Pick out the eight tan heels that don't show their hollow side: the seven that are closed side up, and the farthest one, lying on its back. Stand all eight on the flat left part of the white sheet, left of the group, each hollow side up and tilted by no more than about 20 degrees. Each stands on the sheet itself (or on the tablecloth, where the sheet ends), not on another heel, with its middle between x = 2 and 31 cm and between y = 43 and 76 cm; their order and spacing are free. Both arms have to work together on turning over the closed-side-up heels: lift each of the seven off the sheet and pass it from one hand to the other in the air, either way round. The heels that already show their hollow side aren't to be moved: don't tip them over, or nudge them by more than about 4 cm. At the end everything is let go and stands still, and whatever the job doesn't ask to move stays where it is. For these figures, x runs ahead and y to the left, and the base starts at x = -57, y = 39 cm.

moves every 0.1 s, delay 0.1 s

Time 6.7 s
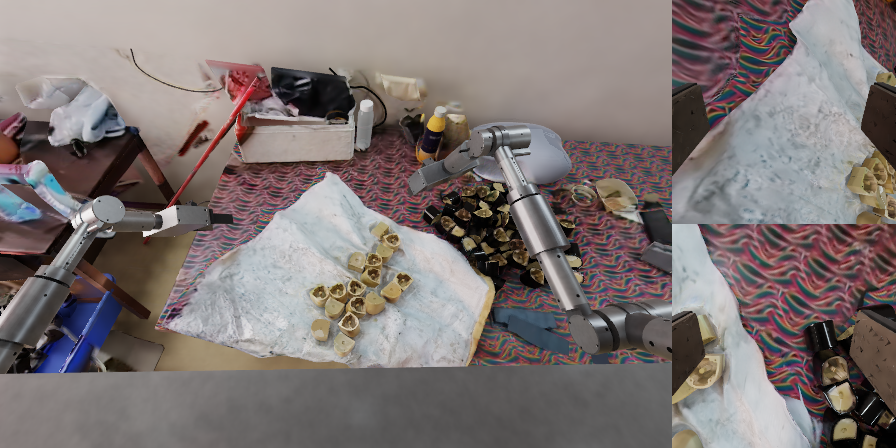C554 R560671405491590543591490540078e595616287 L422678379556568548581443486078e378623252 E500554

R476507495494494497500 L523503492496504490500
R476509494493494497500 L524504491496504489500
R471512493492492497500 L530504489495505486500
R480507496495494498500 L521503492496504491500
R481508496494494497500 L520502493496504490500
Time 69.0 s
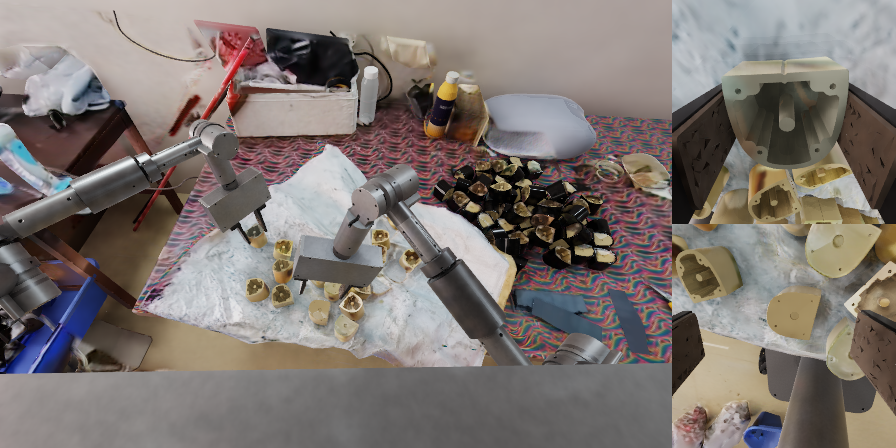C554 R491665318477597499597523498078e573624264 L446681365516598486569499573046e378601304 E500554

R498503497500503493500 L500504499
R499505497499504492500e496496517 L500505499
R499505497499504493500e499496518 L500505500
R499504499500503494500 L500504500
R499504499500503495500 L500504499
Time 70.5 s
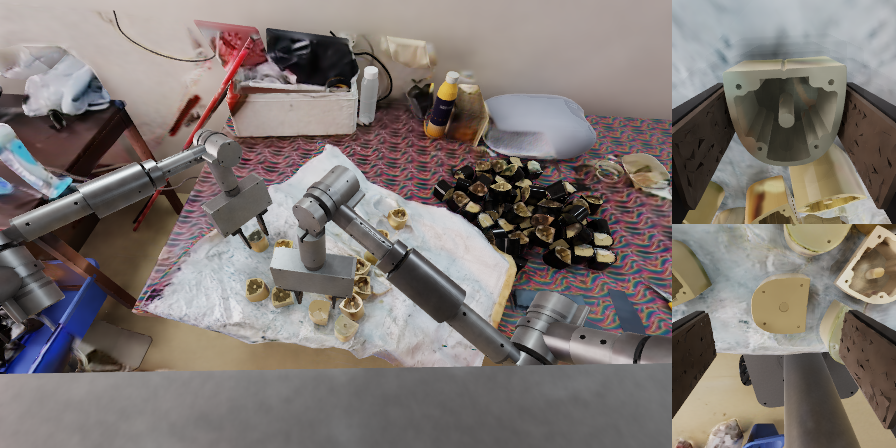C554 R489670315499600500599501486063e567619274 L446686365516598486569499573055e379602304 E500554

R500522500
R500522500e509502505 L500494501
R501522500e510502506 L499488501
R501519501 L497482502
R500517500 L496479504
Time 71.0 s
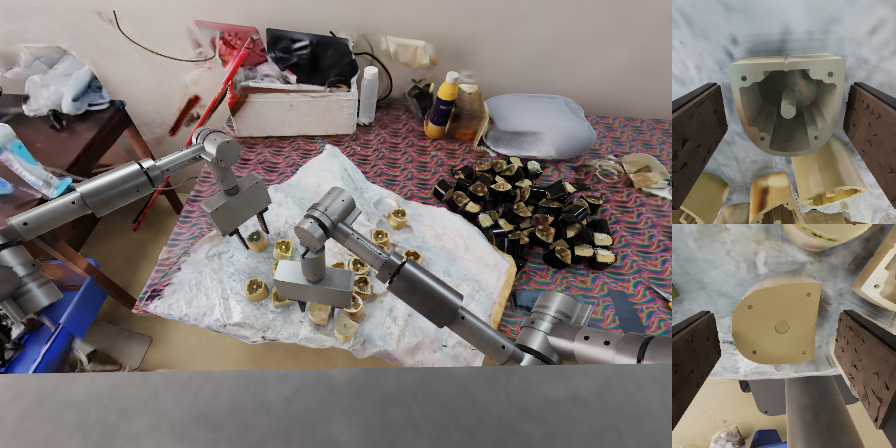C554 R490682315500600500599500484060e569620274 L445683365515598486569500572059e378601304 E500554

R500514500 L498482502500499497519
R501511500 L500487498499498494519
R500507500500501500460e506500506 L501491495499497492505
R500503500500501500460e506500508 L501492493498497490500
R501501501501499500460 L501493491498497490500
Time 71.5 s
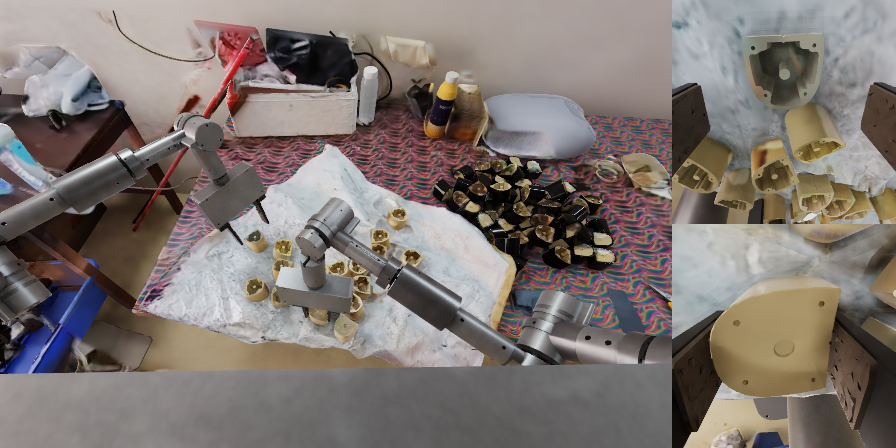C554 R489688315500600499599500483045e570621275 L446675364525596486567494574078e373601302 E500554

R500500501500500500460 L501494491498496490500
R500493501500500500460 L501495490498497490500
R500486501 L501496490498497490500
R501481500 L502496490498497490500
R500476500e502497511 L502496490498497490500
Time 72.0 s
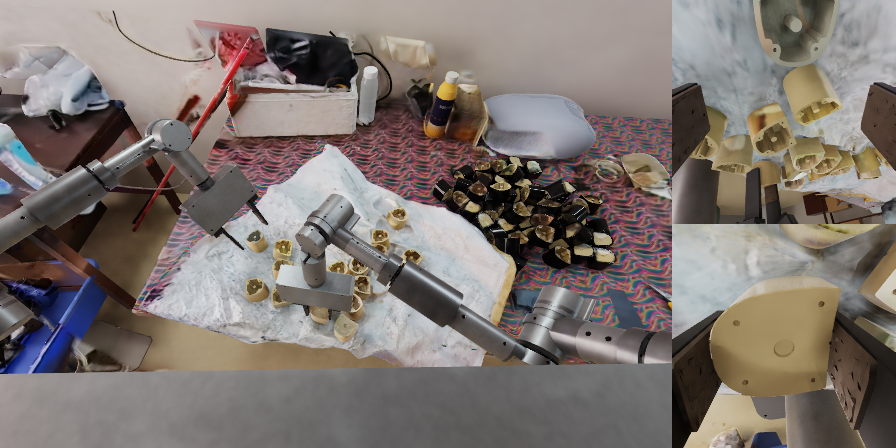C554 R490685315500600500599500484045e571620276 L447671359544589484560484578078e367606294 E500554

R499480501500499505490e511501508 L502497489497497490500
R498485503500497510490 L502497489497496490500e497512480
R498488504500496514490 L502496489498496490500e497513478
R498490505501496516490 L503497488498497490500
R497490506501496516490 L503497489498497490500
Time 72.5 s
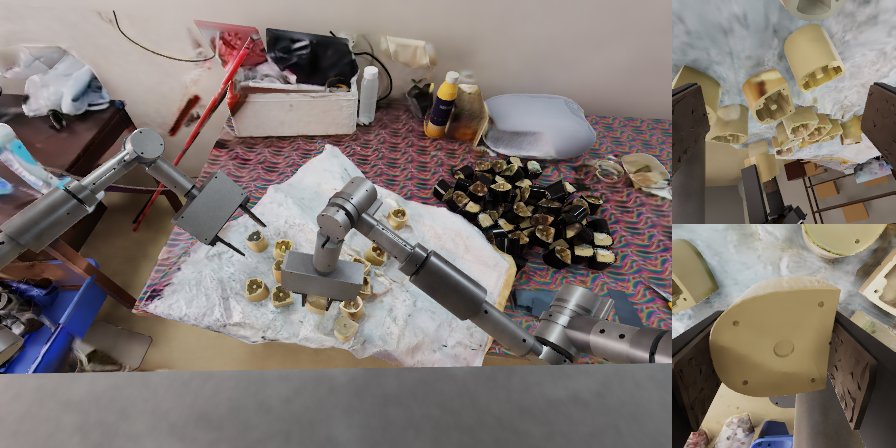C554 R488674316483599500598516488045e579622277 L449669354561578485552476582078e363611284 E500554

R496491507501495516490 L503497490498497490500
R495491508502495516490 L503497489498497490500
R495492508502495516490 L502497489497496490500
R494493509502495517490 L503497489497496490500
R494494509502495516490 L503497489498497490500
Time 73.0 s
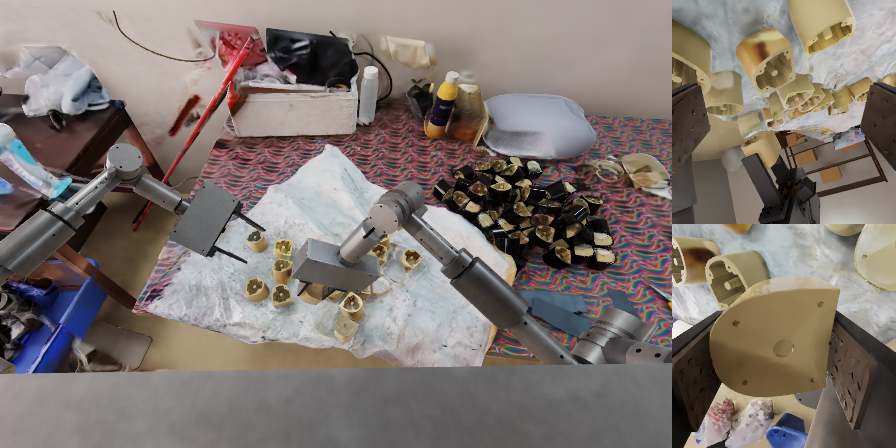C554 R485669320454589499589546499045e591626271 L451666348576564486541470586078e362615274 E500554

R494493509503496516490 L503496489498497490500
R493493509503496517490 L503496490498497490500
R493494508503496516490 L503497490498497490500
R493494509504496516490 L503496490497497490500
R492494509504496516490 L503496490497497490500
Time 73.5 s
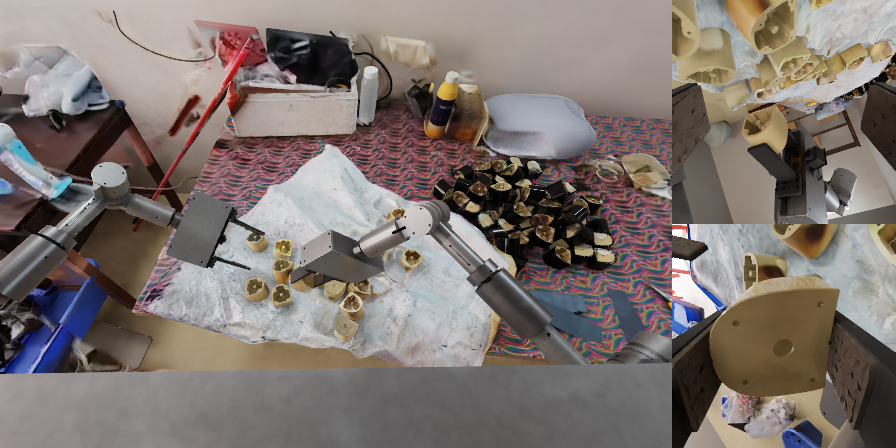C554 R480664325428569499569572511045e599627264 L453663343587548489531465589078e364619264 E500554

R492494508504497516490e499502486 L504495490498496490500
R492493508504498517490e496502486 L504495490498496490500
R492492508504498517490 L504495490498497490500
R491491507504498516490 L504494491498497490500
R491492507504498516490 L504494492497497490500
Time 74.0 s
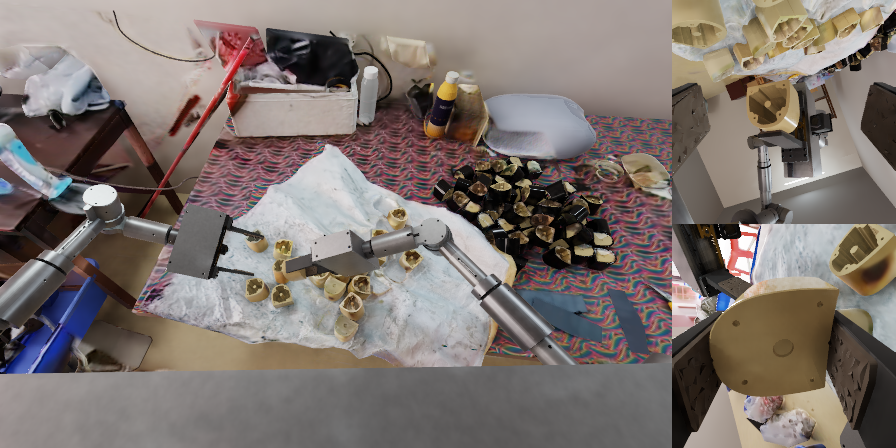C554 R476660330410544498543588523045e598628258 L456660338595530493518463591078e367622256 E500554

R491491506505498517490 L505493492497497490500
R491490505504499517490 L506491492498497490500
R492489504504499517490 L506491493498497490500
R492488503504499517490 L506490495498497490500
R493490502503500514490 L505491497498497492500
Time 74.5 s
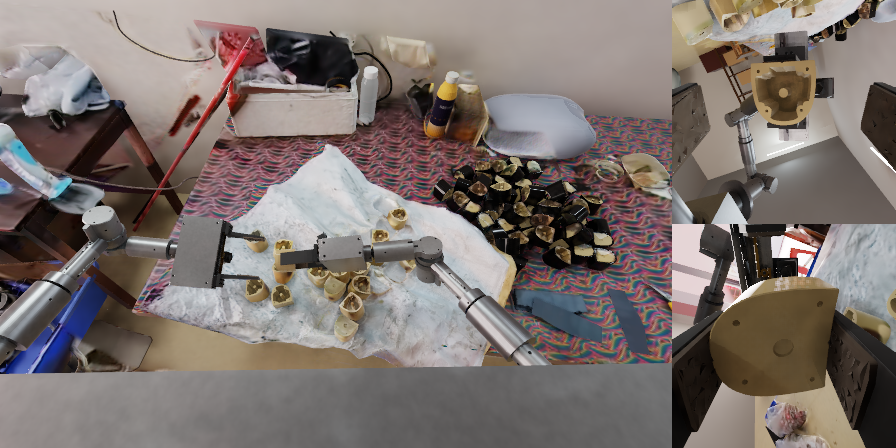C554 R472655332401514498512594532045e591628256 L459655334599511497506465593078e372624250 E500554

R494491501503500512490 L504492498498498493500
R497495500501500507490 L502496499499499496500
Le505502498
hold
hold
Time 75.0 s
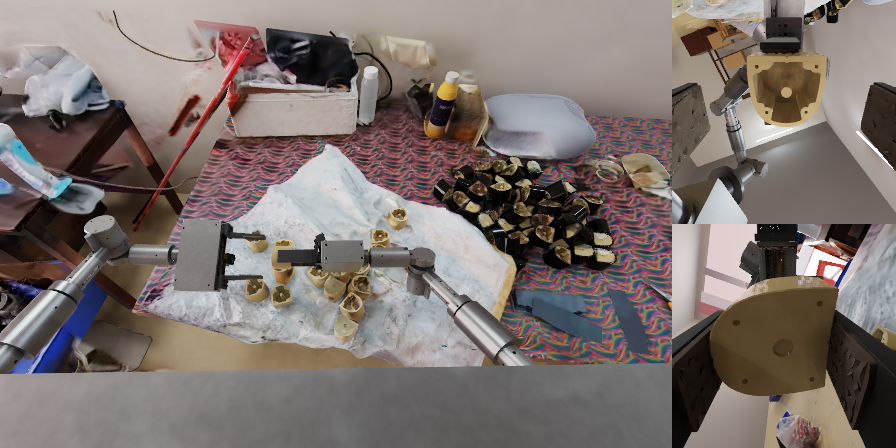C554 R470653332400500498499594534045e586627257 L460653333600502500501466594078e375625247 E500554

hold
hold
L509502501500501498486
L519504502500502496486
L521502502500501497495
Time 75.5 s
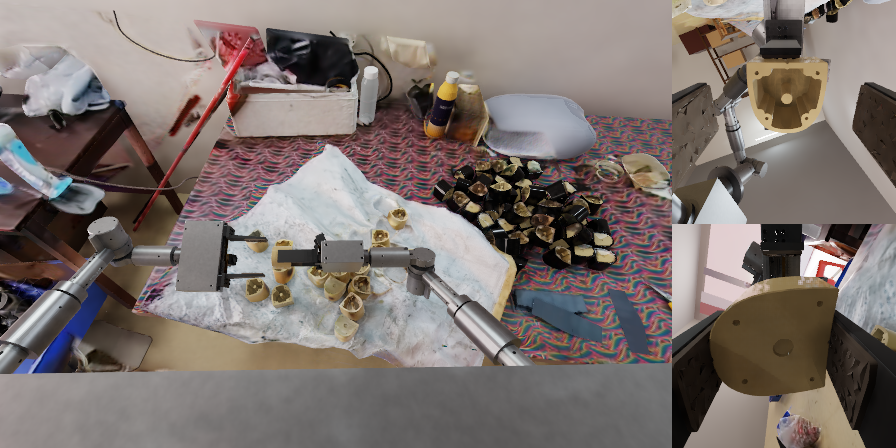C554 R470653332400500498499594534045e586627257 L462654334600500500501466594067e377626248 E500554

L519499500
L514499499
L510500499
L506500500500500500460
L503500500500500500460
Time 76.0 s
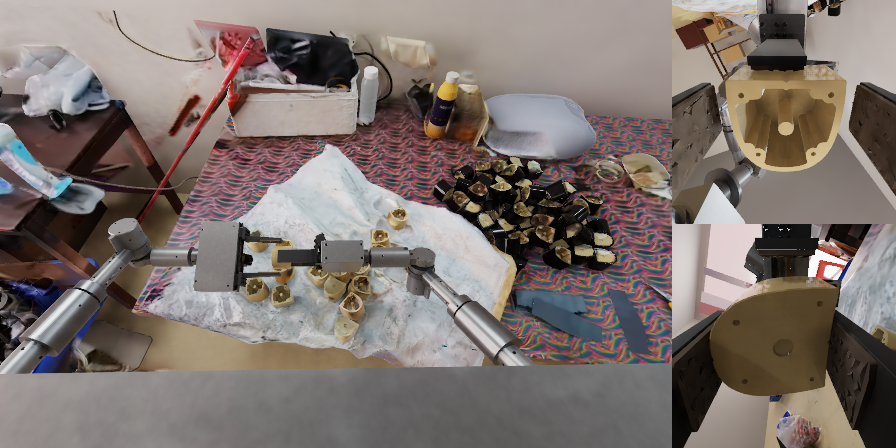C554 R470653332400500498499594534045e586627257 L469654334600498499500466594056e381627250 E500554

L501501500500500500460
L500500500500500500460
R501500500500500500534 L500500500500500500460
R501500500500500500534
R504501500500500500525 L494501501
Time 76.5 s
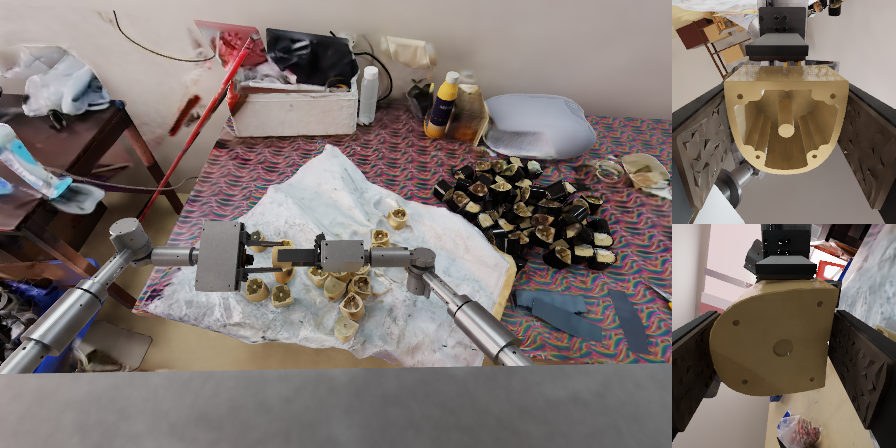C554 R470653333400500498499594534065e586627256 L470654334600498499500466594046e381627250 E500554

R508500500 L487501501
R509500500498500495500 L484502501500501505490
R509502499495500491500 L484503502501501510490
R510503499493501488500 L484504502502502514490
R509501499492501486500 L483505501501502517490
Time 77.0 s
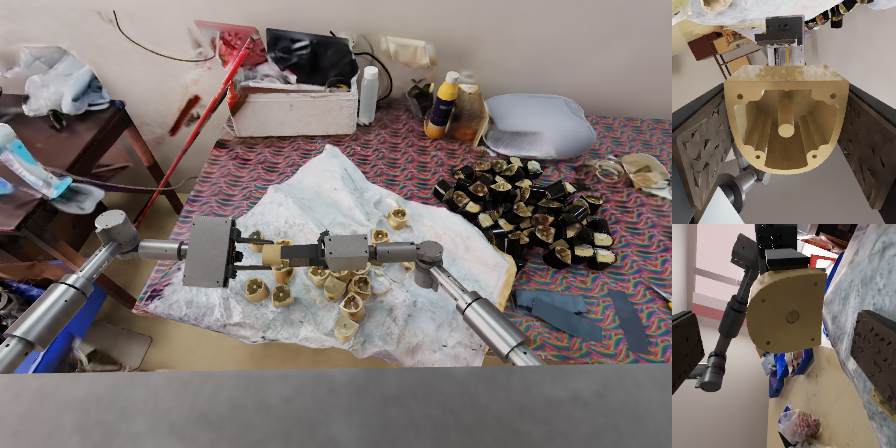C554 R473652333400508498507596529078e591628256 L464654335600508497505466594046e376625250 E500554

R509503498492501485500 L483506502501502518490
R509502499492502485500 L483506502502502518490
R510502499493503486500 L483506503502502518490
R510502499493503486500 L483506503502502518490
R510502498492503486500 L483507503502503517490e488494511
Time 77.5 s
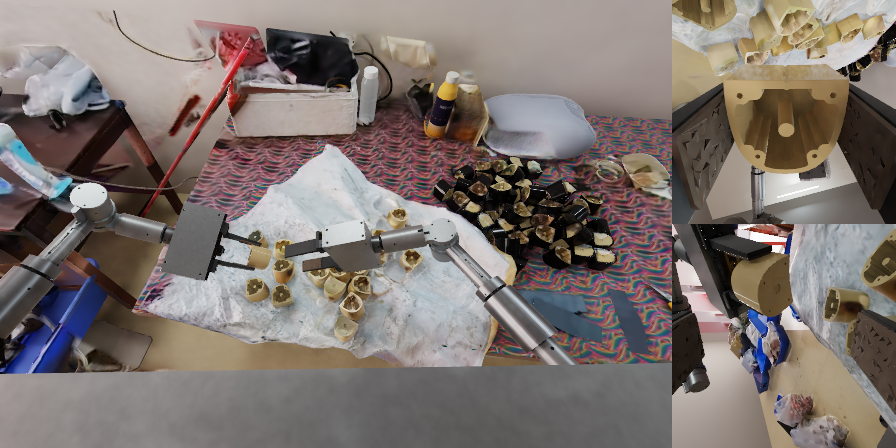C554 R478654332406535499535593511078e600628258 L455657335591541494520469593046e365621252 E500554

R510501498492504485500 L483507503501503517490e490494512
R509501498492504486500 L484507503501502518490
R508502498493504486500 L485507503502502518490
R508501497493505486500 L485509503502502517490
R509501497494506486500 L485509504502503517490
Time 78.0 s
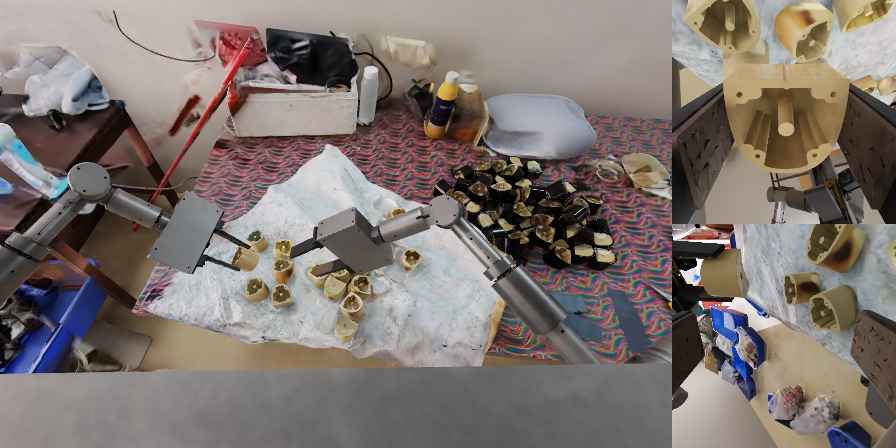C554 R483655331419559498559580492078e603627265 L446661337572569492532477592046e358617259 E500554

R508501497494507486500 L486510504502503518490
R508502497494506486500 L487510504502503518490
R508503497494506486500 L487511503501502518490
R507502497494507486500e483497511 L488512503501502517490
R507502496495508486500e482497510 L490513503502503517490
